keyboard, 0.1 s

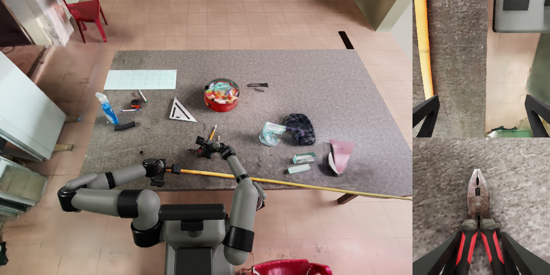R -28 1242 685, -69 71 15, 22 1 98, 43. L -222 1117 468, -1 100 -2, 2 -2 -100, 89. Camera 1256, 1 84 53, 100 -1 0

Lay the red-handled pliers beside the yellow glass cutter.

R> a2 s1 q1 x43
